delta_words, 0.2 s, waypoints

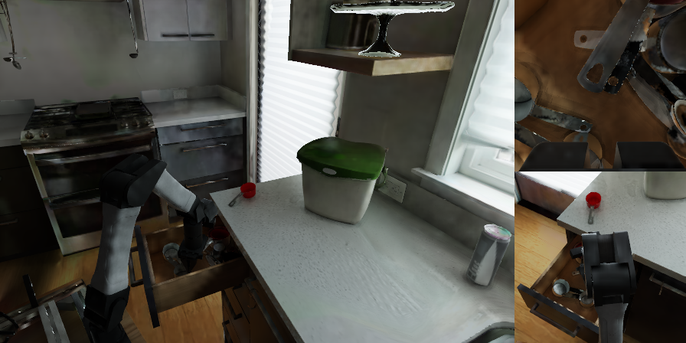R -217 728 740, -9 98 15, 98 12 -15, 1. Camera 603, 0 44 90, 100 -1 0

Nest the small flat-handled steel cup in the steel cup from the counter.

R right 3 up 42 away 10 tipaway 2 cw 4 tipright 1 close 1
